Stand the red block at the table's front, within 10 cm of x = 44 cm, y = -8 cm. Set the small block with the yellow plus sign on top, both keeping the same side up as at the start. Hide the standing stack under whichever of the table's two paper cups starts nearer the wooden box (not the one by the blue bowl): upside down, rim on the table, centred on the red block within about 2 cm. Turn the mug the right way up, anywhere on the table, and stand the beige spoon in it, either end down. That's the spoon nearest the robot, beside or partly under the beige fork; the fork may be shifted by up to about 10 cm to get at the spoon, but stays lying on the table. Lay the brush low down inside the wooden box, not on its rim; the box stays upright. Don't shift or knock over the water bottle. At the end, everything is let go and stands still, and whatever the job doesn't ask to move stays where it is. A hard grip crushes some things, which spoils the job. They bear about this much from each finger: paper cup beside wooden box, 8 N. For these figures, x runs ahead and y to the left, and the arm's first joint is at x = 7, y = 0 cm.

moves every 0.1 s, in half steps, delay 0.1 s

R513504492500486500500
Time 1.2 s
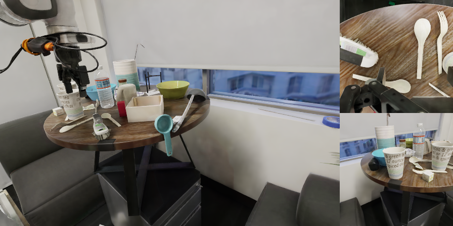C522 R413541397493600497417496556089e350456301

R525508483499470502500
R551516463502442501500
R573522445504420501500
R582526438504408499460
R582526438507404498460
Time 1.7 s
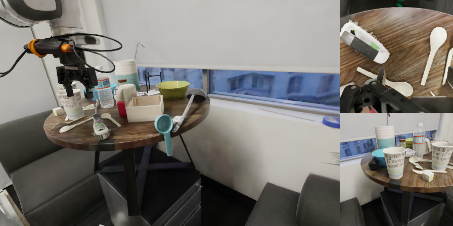C522 R421543390493600495403495525086e352456300

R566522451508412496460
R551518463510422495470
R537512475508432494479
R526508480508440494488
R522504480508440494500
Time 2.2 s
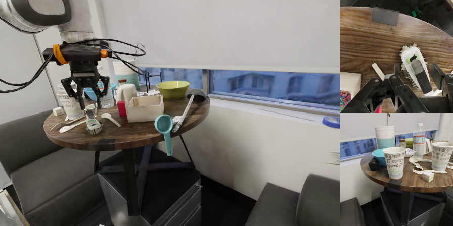C522 R432547382496600496403495478046e356457297

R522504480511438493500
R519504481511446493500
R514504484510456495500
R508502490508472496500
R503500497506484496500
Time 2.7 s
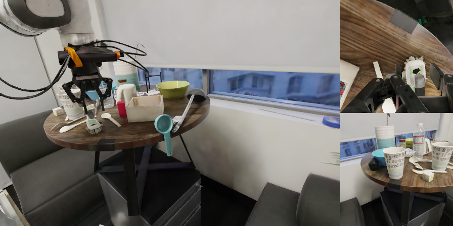C522 R435548378498600498413497451046e356458293

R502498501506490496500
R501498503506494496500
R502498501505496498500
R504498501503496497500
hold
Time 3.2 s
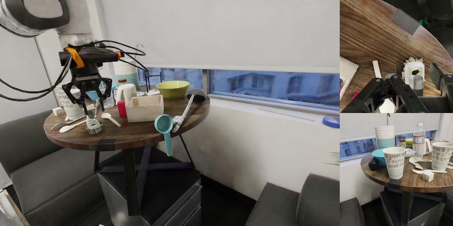C522 R435548378499600499415499447046e356459292

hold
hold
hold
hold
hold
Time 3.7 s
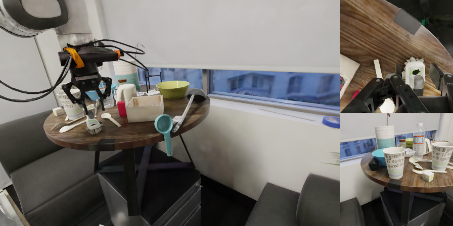C522 R435548378500600500416500446046e356460290

hold
R481498517
R463494531
R446496551
R435498564
R441500559
R452504551501506503500
R471504532501506503500
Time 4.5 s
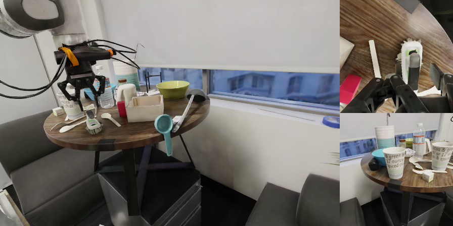C522 R427548386501600500417501444046e357459290

R484504520499508502500
R492504512499508502500
R492502510499506502500
R492502510499506502500
R490502509499506504500
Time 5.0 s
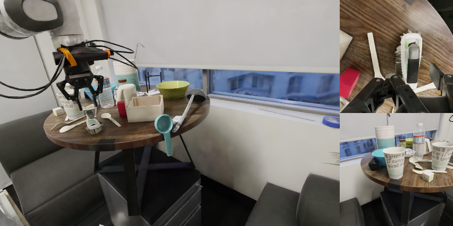C522 R425548389501600501417501444046e358459291

R493502508499506502500
R499502504
hold
R505498498
R505498498
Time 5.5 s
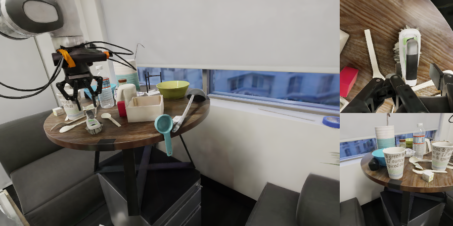C522 R424549390500600500416500446046e358459292

R503496499
R502496501
hold
hold
hold
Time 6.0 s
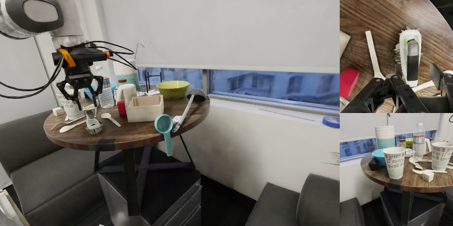C522 R424548390500600500415501447046e357459292

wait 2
R500516500
R500534500499502502500
R500546500
R499554497
R499548497
R499540496
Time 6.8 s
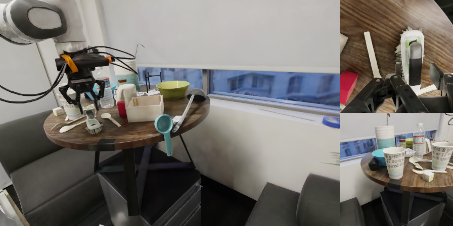C522 R425553390500600499415500447046e358458294

R499526496
R499516496
R499510496
R499508496
R499506496
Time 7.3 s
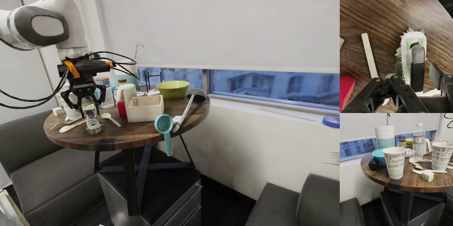C522 R425556390500600499415499448046e359457296

R497504497
R496500499501500498460
R496498499501500498460
R498496499501500498460
R498496499501500498467
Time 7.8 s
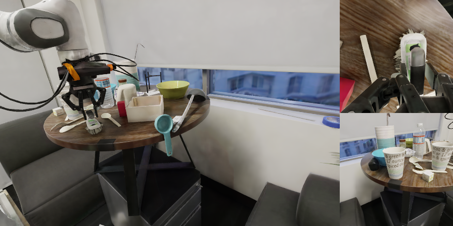C522 R425557390499600500414500448025e359457295

R499476502499504497476
R501458503499508497483
R514430507499530497484
R526408509497552497484
R553400523494576498490
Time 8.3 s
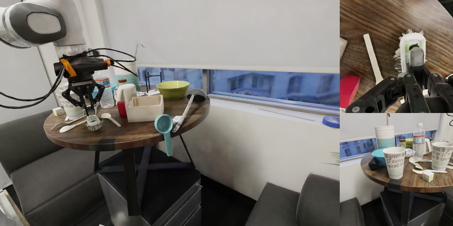C522 R426553391501600503411502455017e358458294

R575402535496590501490
R602422553495598502490
R626444568494602506490
R639468579492600510490
R646484586492598512490
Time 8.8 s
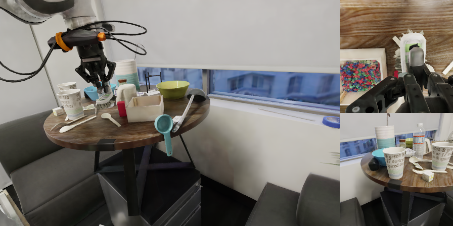C522 R443535398506600505402505517017e360455305

R634498584491588514490
R619504578491582514490
R595510566493568514490
R577510553493558513490
R555510541494542511490
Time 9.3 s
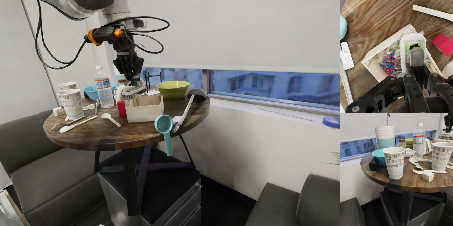C522 R463535408505600503419502559017e372452325

R542510532494528511490
R524506523496516511490
R511504517497510509490
R503504510497506509490
R499504508497504509490
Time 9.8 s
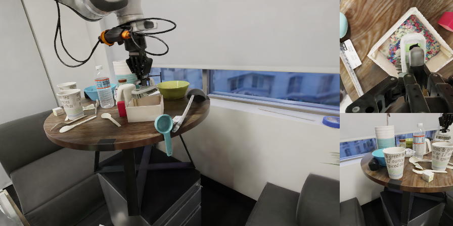C522 R470536412504600502429502570016e378453333

R497504508497502509490
R497506508497502509490
R499506508497502508490
R500506506
R501502504
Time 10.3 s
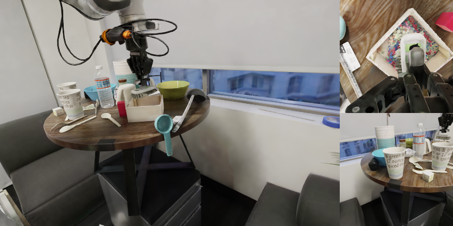C522 R470536413500600501430500571016e379454334

hold
hold
R497498497
R497498497
R497500497
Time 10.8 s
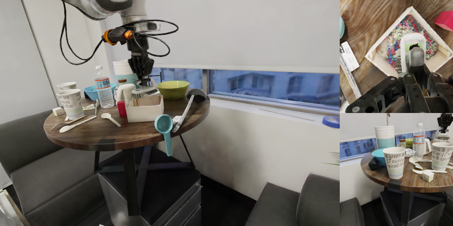C522 R470537413499600500430500571016e380454336

R497500497
R497500497
R497500497
R497500497
R494520498
R494542500
R494564500
R499578504
R502576505
R506568506
R507554509
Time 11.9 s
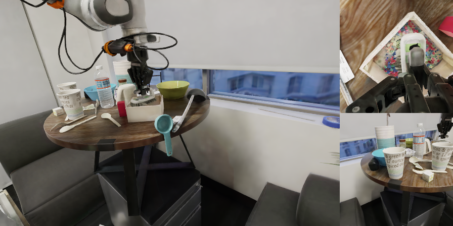C522 R468546412498600499430500571016e380454336

R509542510
R512528508
R512518508
R512512508
R509508510
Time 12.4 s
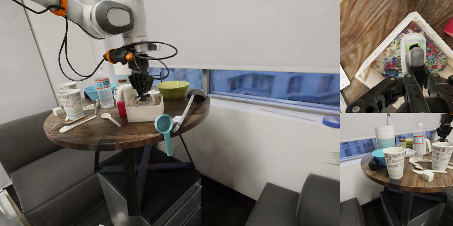C522 R468552412498600499430500572016e381455337

R509508510
R508508507
R505508504
R503506503
hold
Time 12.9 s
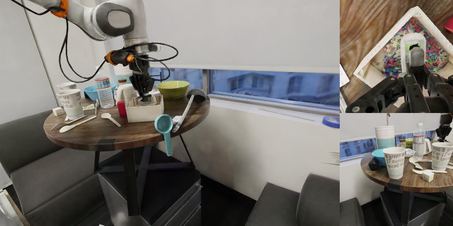C522 R469553413500600500430500571016e381455337

hold
hold
hold
R500498500498500499526
R500498500498500499526
R500474500498500499526
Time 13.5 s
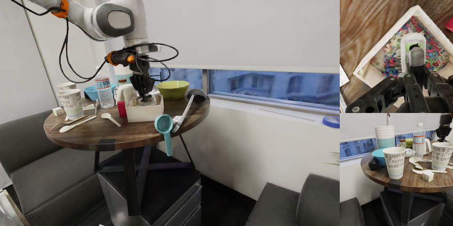C522 R469553413500600500430500571021e381455337

R500448500498502499517
R492428497496512499508
R482418491494524498500
R449436494494546498500
R422458498492562497500
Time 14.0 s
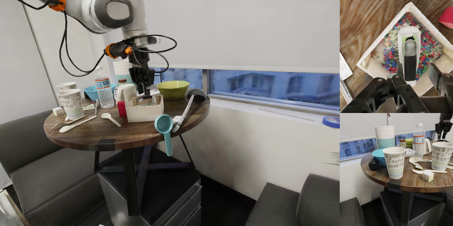C522 R469544415501600502436499577042e379454336

R397494502494568500500
R383520501495568502500
R389538495495556502500
R405544492497544501500
R429540490499530497500
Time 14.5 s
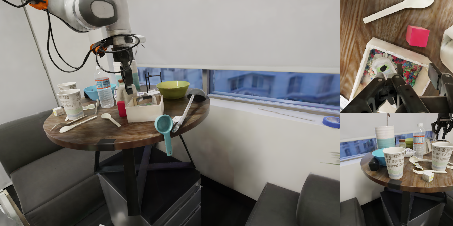C522 R451547419499600500468500595042e374453331

R446532489499520497500
R464518489499512497500
R479506488499508497500
R487498489499506496500
R491494490501506496500
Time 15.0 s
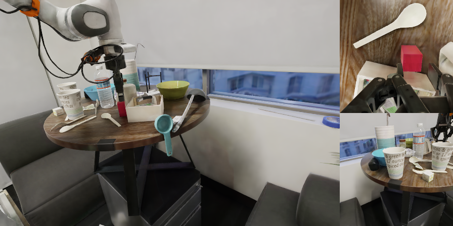C522 R445551418499600500474500597042e372452329

R493494491
R493496491
R496498494
R499500496
hold
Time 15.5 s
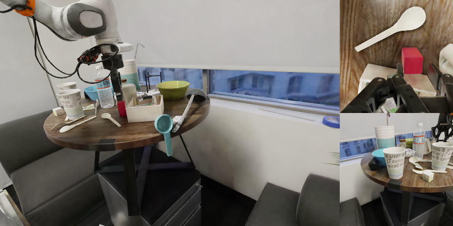C522 R444551417500600501477499597042e370452327

R504502499
R504502499
R504500501
hold
hold
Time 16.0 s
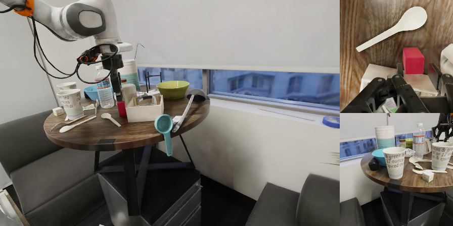C522 R444551417500600501477500597042e370452327

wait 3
R503516503
R501532503
R501542503
R499548502
R500542500
R500534500
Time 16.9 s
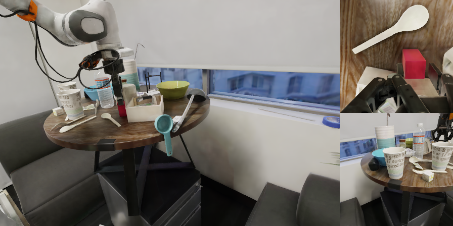C522 R444556418500600500477500597042e371452329

R498522499
R498512499
R498506499
hold
hold
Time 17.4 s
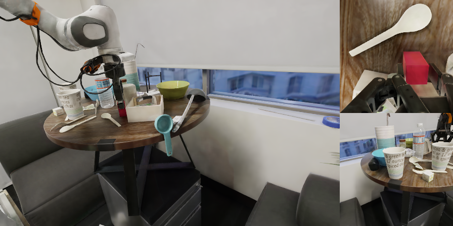C522 R444559418500600500477500597042e372452330

hold
R498502499499500502460
R498502499499500502460
R500500500499500502461
R500500500499500502470
R498486499499500502470
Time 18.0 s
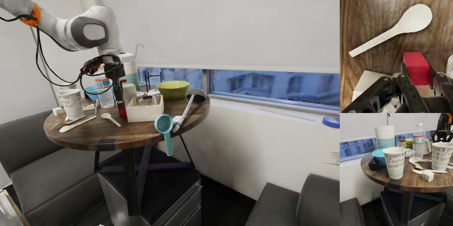C522 R444559418500600500477500597030e372452329

R499472497499500502470
R490460475
R480448450
R460442399499496502490
R444440355
R440462330500492500490
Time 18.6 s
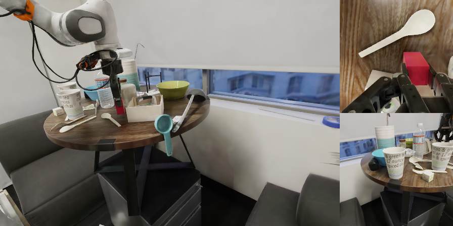C522 R442553410499600500477500597030e367453322

R439482321501492498490
R445504344501492498490
R452518372499494497490
R464528415
R476534447
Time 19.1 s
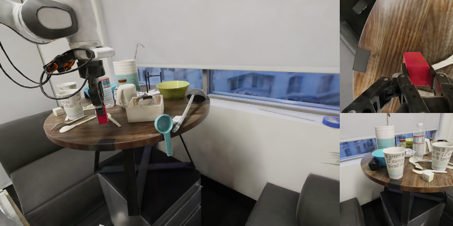C522 R434554385499600500474499597030e355455304

R489534471
R500532483
R507520487
R510510489
R512502491
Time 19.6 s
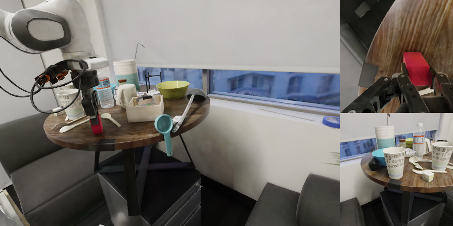C522 R431559383498600500473500596030e352456301

R512502491
R510502489
R510502489
R510502491
R505502493
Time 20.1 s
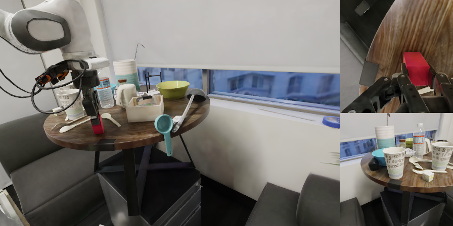C522 R432559382499600500473500596030e352456301

R501502496
hold
hold
hold
hold
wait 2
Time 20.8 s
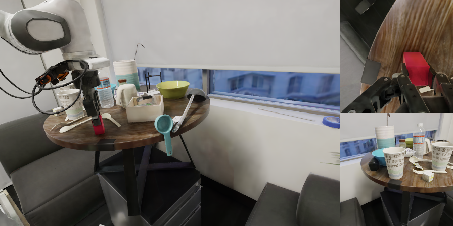C522 R433559382500600500473500596030e352456301

hold
hold
hold
R497500497500500500514
R497500497500500500509
R498500499500500500509
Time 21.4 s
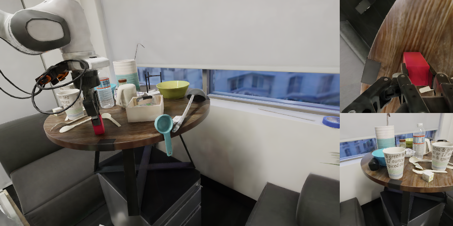C522 R433560381500600499473501596036e351456301

R499496502
R504490508
R506488508
R506488508
R504490506
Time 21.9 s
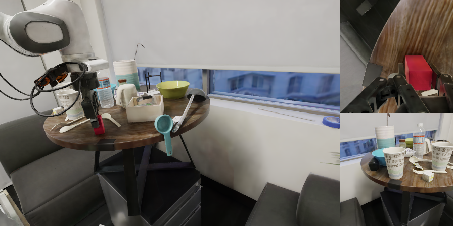C522 R432560381500600499473501596039e351456301

R502494505
R501496504
R501500503
R499478502
R497456501
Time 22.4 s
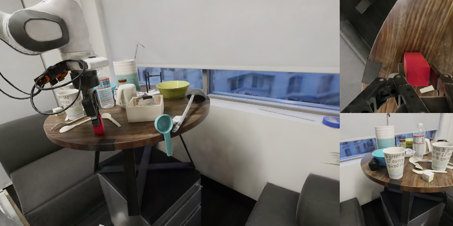C522 R433559382501600500472500596039e351457300

R486430510499490502500
R469412515497480501500
R439402535496454499500
R412400551495434496500
R385412565494414494500
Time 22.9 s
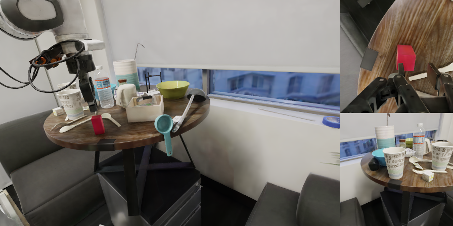C522 R430546386504600500460502592039e349458297

R371424571491404495500
R363442570491398497500
R363456568488396498500
R363468568487394500511
R363478568487394502511
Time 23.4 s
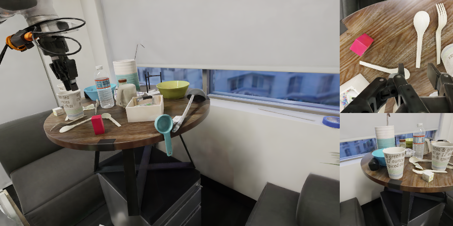C522 R407533400511599500415510552040e351460291

R365488569485394505509
R367498569485394507500
R374512572484394509500
R381524572483394511500
R397544576485394512500
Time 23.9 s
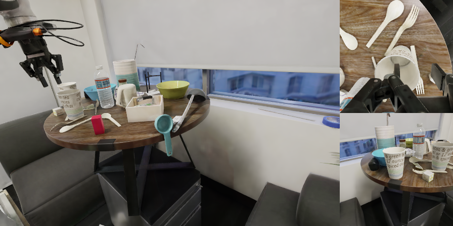C522 R383531413512599502402512486050e359458293

R407560582488394515500
R431584581490404516500
R449600577491414518500
R469604568494434517500
R481604559495452513500
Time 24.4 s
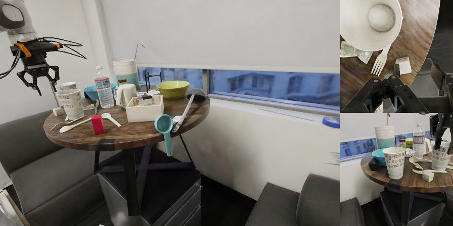C522 R368543426506600501428505430050e365454306

R488588545499470510500
R490574533499482508500
R491548520499490508500
R492526510500494506500
R492512506502498507500
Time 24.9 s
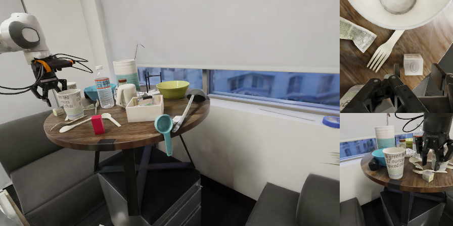C522 R367557433503600499441501419050e366452319

R492506504502498507500
R493504502502500507500
R493504502502500507500
R496506501
R496506499
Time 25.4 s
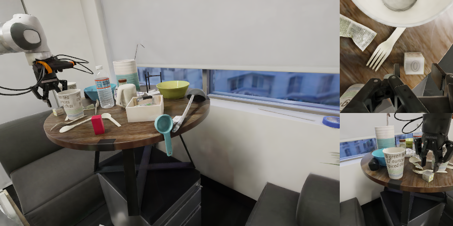C522 R366557433500600500442500419050e367452320

R496504499
R498504499
hold
hold
hold
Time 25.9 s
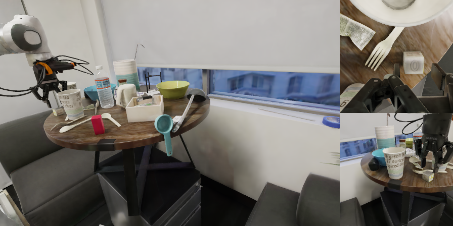C522 R366558433499600500442500419050e367452320

hold
R500514500
R500530500
R500540500
R500544500
R502538501
R502530501
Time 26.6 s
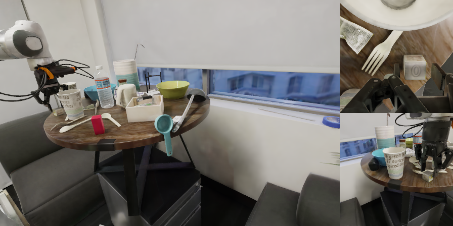C522 R366563433500600500442500419050e367452321

R502518501
R502508501
hold
hold
hold
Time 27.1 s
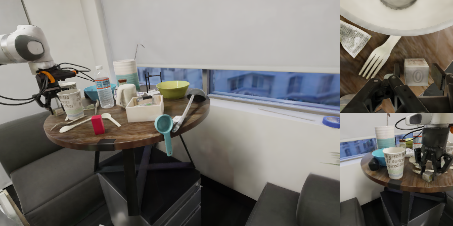C522 R366566433500600500442500419050e367452323

hold
R501500503500500500460
R501500503500500500460
R502500501500500500460
R502500501498500499462
R502472501498500499470
